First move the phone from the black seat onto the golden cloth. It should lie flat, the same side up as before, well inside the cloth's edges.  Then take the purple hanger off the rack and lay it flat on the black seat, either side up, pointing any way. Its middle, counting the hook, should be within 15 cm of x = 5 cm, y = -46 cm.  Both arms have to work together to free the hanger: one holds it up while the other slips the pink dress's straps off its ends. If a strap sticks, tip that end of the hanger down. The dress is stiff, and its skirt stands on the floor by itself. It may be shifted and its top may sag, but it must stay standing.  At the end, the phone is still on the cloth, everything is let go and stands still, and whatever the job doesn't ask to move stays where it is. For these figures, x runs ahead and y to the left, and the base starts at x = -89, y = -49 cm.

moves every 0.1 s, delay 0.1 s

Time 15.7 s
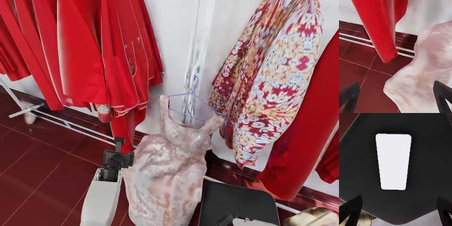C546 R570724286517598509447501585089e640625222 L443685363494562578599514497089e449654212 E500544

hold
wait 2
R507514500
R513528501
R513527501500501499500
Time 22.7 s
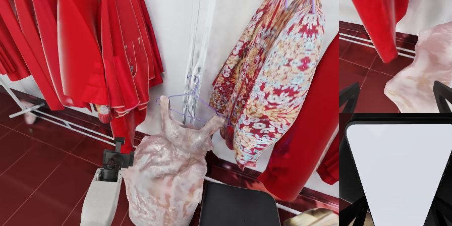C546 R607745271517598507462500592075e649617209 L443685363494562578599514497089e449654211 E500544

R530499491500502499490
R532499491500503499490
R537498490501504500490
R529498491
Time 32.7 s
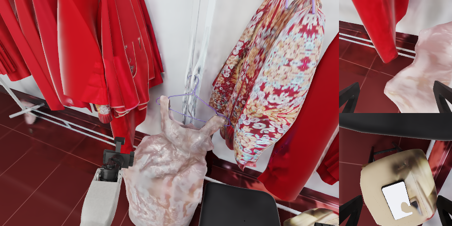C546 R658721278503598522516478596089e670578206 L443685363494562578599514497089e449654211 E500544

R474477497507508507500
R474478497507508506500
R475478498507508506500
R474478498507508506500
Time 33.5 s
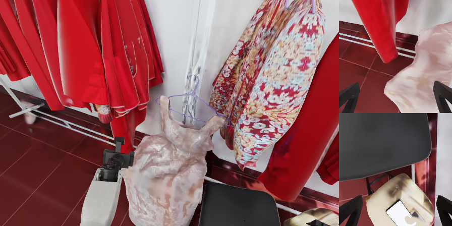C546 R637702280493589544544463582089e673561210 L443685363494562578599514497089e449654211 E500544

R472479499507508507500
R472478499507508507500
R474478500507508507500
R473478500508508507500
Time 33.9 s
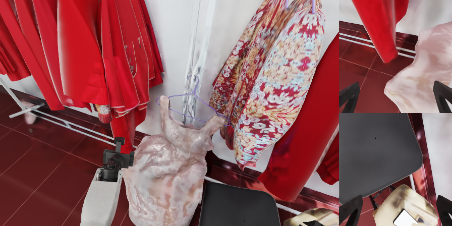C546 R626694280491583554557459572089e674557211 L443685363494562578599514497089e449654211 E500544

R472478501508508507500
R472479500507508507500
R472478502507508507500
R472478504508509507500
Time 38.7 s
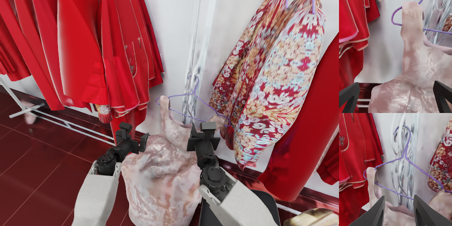C546 R528617355496503600600502504034e597650223 L468652371538525589593494463089e444653215 E500544

R488495526501505502500 L519488518502503495500
R494490522502505502500e465504512 L514491515502502496500
R498493520501506501500e464504507 L511493514502501497500
R496499518500505502500 L510496514501501497500
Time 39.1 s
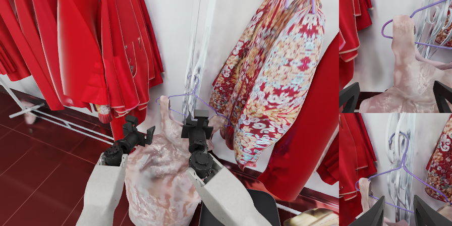C546 R526614366505500600600504495034e583652229 L475648378542520588591489459089e448653222 E500544

R491500513500502501500 L510495512501501497500
R496498511500503501500e477501504 L508494510502501497500
R499495511501503501500e475501501 L507496507
R498497509 L506498506
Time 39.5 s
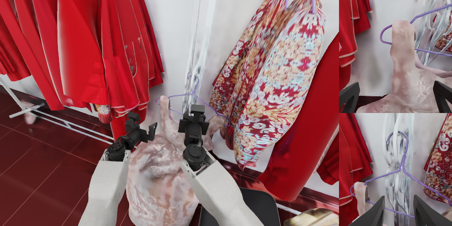C546 R525614371510501599599505490034e574652231 L477647382543517589590487459089e450653226 E500544

R495500507500501501500 L506498506500501498500
R497501507 L506497506
R498499508500502500500e482500501 L506496506501501498500
R499497506e481500499 L505497504
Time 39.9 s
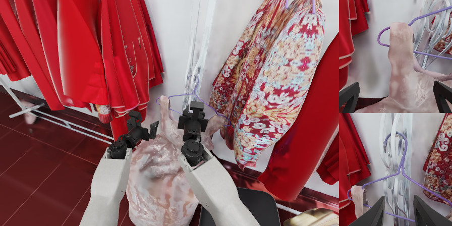C546 R524614374512501599599505488034e568652232 L479647384544516588589486458089e451653228 E500544

R495499502 L504498502
R498501500 L502499501
hold
R500502500
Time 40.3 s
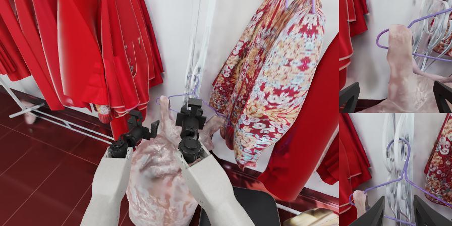C546 R523612375512500599599507488034e564652233 L480646385545515588589485457089e451653229 E500544

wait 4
R504505514503503499500 L505506505
R507509528505505498500 L510511510
R506510526504504499500 L509510509
R507501528505505499500 L509509510
R506501531507506499500 L508511511
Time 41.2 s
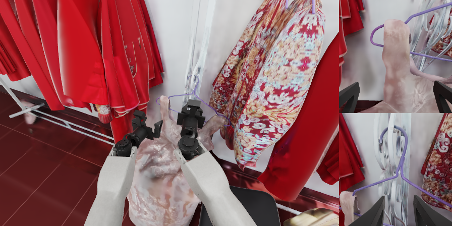C546 R526618383518495598598504483034e564651237 L484649387546515588588484456089e453652231 E500544

R503504527504504499500 L506509510
R503501523503503499495e489494517 L509510510
R505497522504503500495e489494516 L510512512
R501501517 L508510510
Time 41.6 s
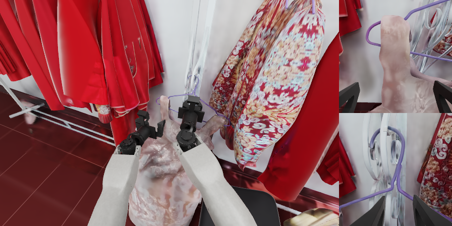C546 R528619393523489597597503477031e561649244 L487653391546515588589484456089e455652235 E500544

R499496513 L507508508
R500493510 L505508508
R501494510 L505507509
R501495509 L505507507
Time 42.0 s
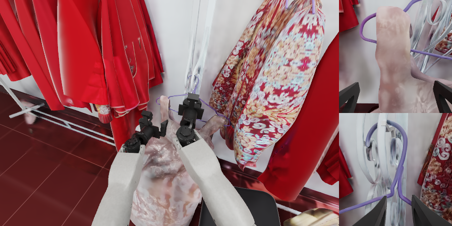C546 R529620398524488596597503476030e559648248 L490656394546515588589484456089e457651238 E500544

R500496508 L502504504
R499496508 L500502501
R500495508
R500495509
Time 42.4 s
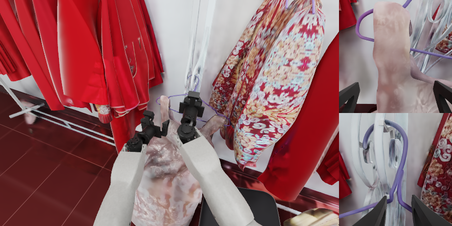C546 R530620400524488596597503476030e559647250 L491658396546515588589484456089e458651239 E500544

R500495508
R499496504501500501470
R499497502500500501470
R501499501500500501484
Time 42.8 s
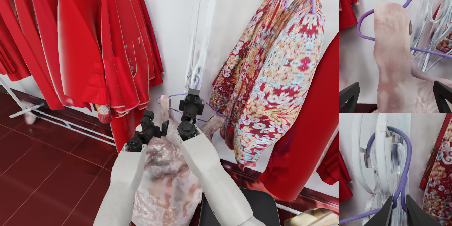C546 R529618402523487596597503477016e559646252 L491658396546515588589484457089e458651239 E500544

R500500501500500500486
R500500501499500500486
R500500501500500501486
hold
hold
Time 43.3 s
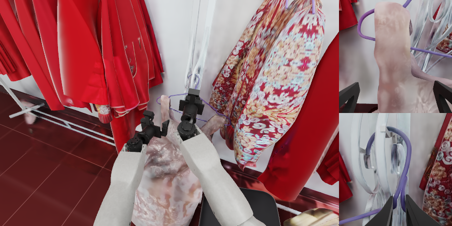C546 R530618402523487596597504477015e559646252 L491658396545515588589484457089e459651240 E500544

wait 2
L503501509
L506503518
L509501523
L511497523
L507497514
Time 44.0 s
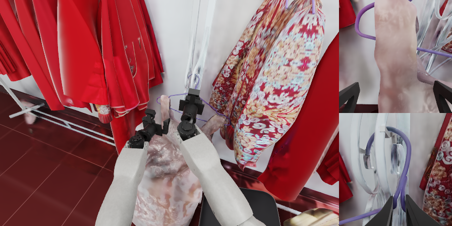C546 R530618403524487596597504477015e559646252 L493660402545516588589484457089e460649245 E500544

L506499512
L506501512
L505503508
L506501507e496497508
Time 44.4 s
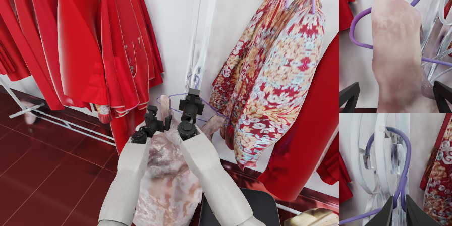C546 R530618403524487596597504477015e559646252 L495661406545516588589484457089e461647250 E500544

L505499508e495497509
L505498510
L497499507
L498500506
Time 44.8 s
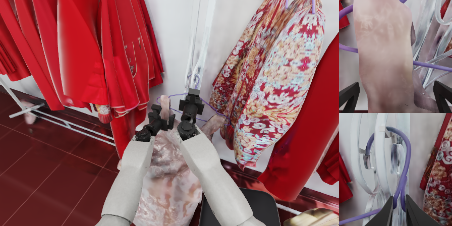C546 R530618403524487596597504477015e559646252 L499660409546515587588485456089e462646253 E500544

L501500506
L502500508
L502498508
L501498505500499499492
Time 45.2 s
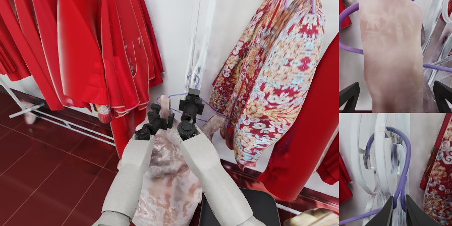C546 R530618403524487596597504477015e559646252 L498661411545515588589485457089e462645255 E500544

L501499502500499499492e496499502
L502500500500500499485e495500501
L501500500500501500485
L500499500500502500485
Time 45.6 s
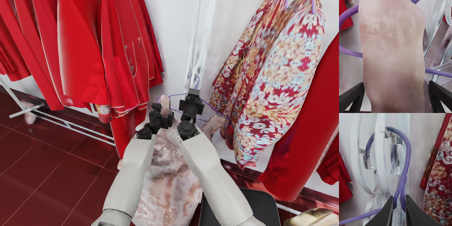C546 R530618403524487596597504477015e559646252 L498661412544515589590484458072e462645255 E500544

L500499501500501500485
L501498500500500500485
L501499500500500500485
L501499500500500500492
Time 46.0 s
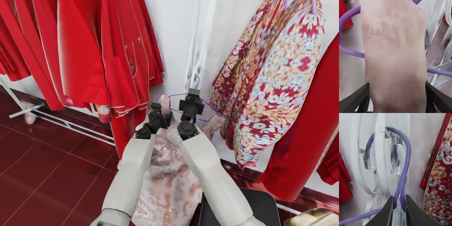C546 R530618403524487596597504477015e559646252 L498661412544515588589484458061e461645256 E500544

L501501500500500500492
L501500500500500500492
hold
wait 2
R500500500499500499514 L500500500500500500522
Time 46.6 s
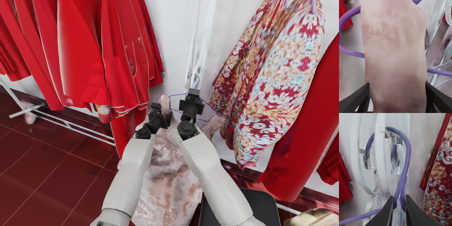C546 R530618403524487596597504477015e559646252 L498661412544515588589484458061e461645256 E500544

R500500500499500499511 L500500500500500500522
R500500500500500500509 L498500500500500500516
R499498498 L497500501
R499499499 L497500501
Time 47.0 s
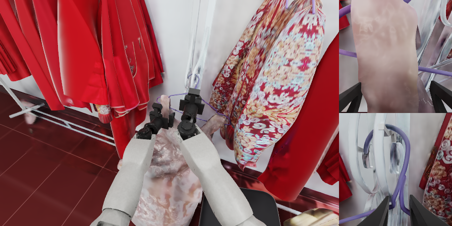C546 R530618403524488596597504476024e559646252 L500660411546515588589484456081e461645256 E500544

hold
hold
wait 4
R500499502 L499500503500500500509
R500499504 L498500505500500500509
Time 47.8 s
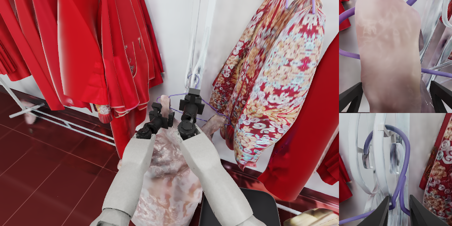C546 R530618403524488596597504477024e559646252 L499660412545515588589484457082e461644256 E500544

R500499505 L497500508500500500506
R500498504 L498500506
R500498503 L499500503
R499498503 L500500500
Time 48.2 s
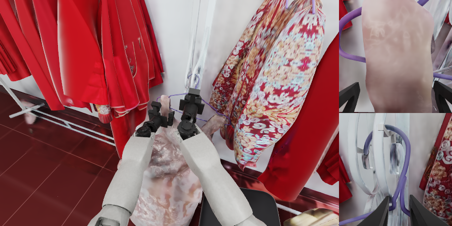C546 R530618403524487596597504476024e559646253 L498660414545515588589484457089e461643258 E500544

R499498503
R500498503
R500498503
R500498503
R499498503
R500498503
R500498503500500499475 L500500500500500500492
R499498503500500499475 L500500500500500500492
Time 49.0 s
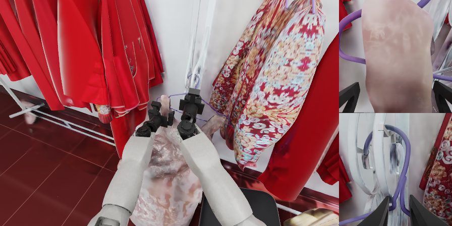C546 R530618403524487596597504476020e559645253 L498660414545515588589484457088e461643258 E500544

R502500503499500500485 L500500500500500500485
R502500503499500500485 L500500500500500500485
R502500503499500500485 L500500500500500500485
R502500503 L501499500500500500485
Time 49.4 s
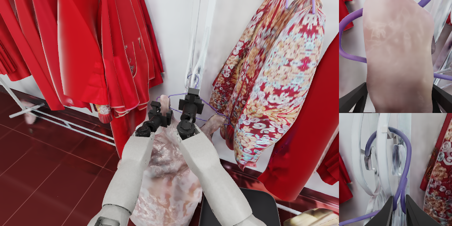C546 R529618403524487596597504477015e558645253 L498660414545515588589484458069e461643258 E500544

R502500503 L501499500500500500492
R502500503 L501500500500500500492
R501500500 L501500498500500500492
R500500497 L501499496
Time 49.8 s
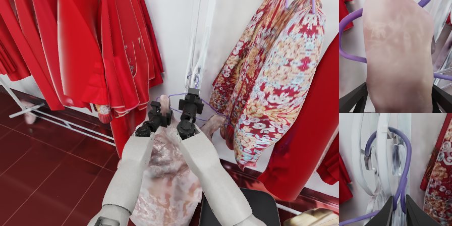C546 R529618403524487596597504477015e558645253 L498660414545515588589484458068e461643258 E500544

R500500495 L500500495
R499500493 L500499495
R499499494 L500500497
R500499497
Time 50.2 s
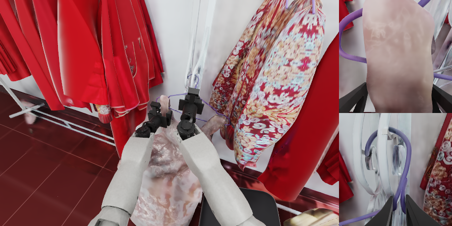C546 R529618402523488596597504477015e558646252 L497660413545515588589484457068e461644257 E500544

hold
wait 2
R500499499500500500514
R500499499500500500507
R500499500500500500506
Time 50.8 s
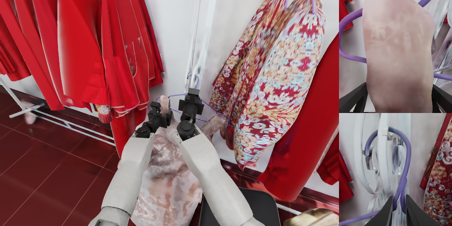C546 R529617402524488596597504477019e558646252 L497660413545515588589484457068e461644257 E500544

hold
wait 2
R501501503
R502501505
R502501505
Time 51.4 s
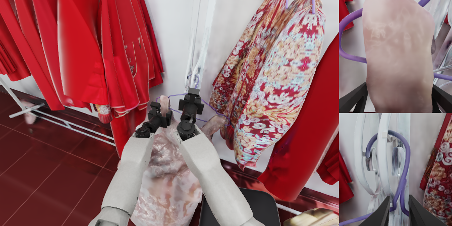C546 R529617402524488596597504477022e558646252 L497660413545515588589484458068e461644257 E500544

R501499503
R501498502
hold
hold
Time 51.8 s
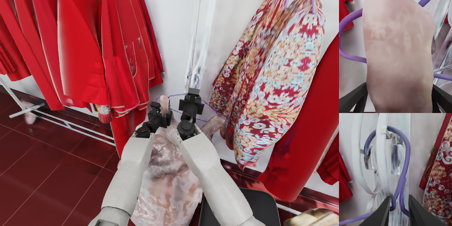C546 R529618402524488596597504476022e559646252 L497660413545515588589484458068e461644257 E500544

R499499500500500500478
R500499500500500500478
R501500500500500500485
R500500500500500500485
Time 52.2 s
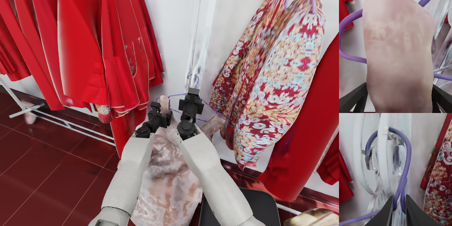C546 R529618402523488597597504477015e559646252 L497660413545515588589484458068e461644257 E500544

R500500500500500500485
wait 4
R499500497
R498500495
R498501494
R499499496
R500499497
R500499499501501500514
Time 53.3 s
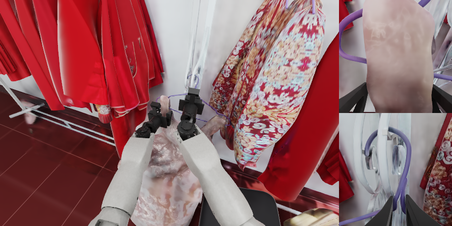C546 R529617402523489597597504477015e559646252 L498660413545515588589484458068e461644257 E500544

R500499499501501500512
R500498499501501500510
hold
hold
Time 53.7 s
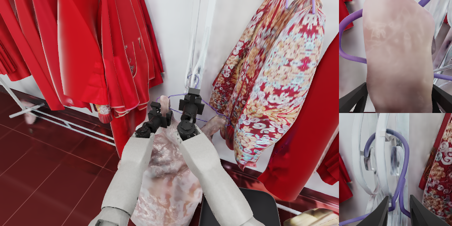C546 R530617402524488596597504476025e559646252 L498660413545515588589484458068e461644257 E500544

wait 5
R501501502
R502501505
R502501508
R501502507
R500499505
hold
